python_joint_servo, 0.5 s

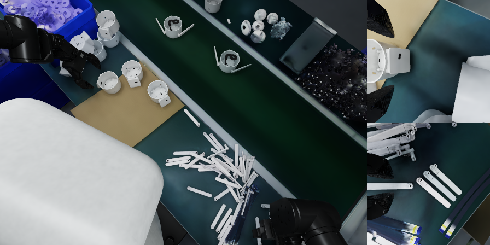R joints -73 -63 109 -100 96 -74 13, 220 -432 32, -25 -23 -94, -66 75 0, 24. L joints -52 95 -97 -100 -148 -10 30, 252 498 55, 13 -21 -97, 88 48 1, 86. Camera 181 -77 896, 20 17 -96, 66 -75 0
right.servo_j([-1.267, -1.100, 1.898, -1.749, 1.671, -1.295, 0.233])
right.gripper.move(0.024)
left.servo_j([-0.902, 1.666, -1.701, -1.743, -2.576, -0.180, 0.531])
left.gripper.move(0.086)

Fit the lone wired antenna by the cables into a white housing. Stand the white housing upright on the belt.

right.servo_j([-1.233, -1.070, 1.913, -1.705, 1.701, -1.253, 0.215])
right.gripper.move(0.000)
left.servo_j([-0.882, 1.590, -1.727, -1.678, -2.564, -0.165, 0.489])
left.gripper.move(0.033)
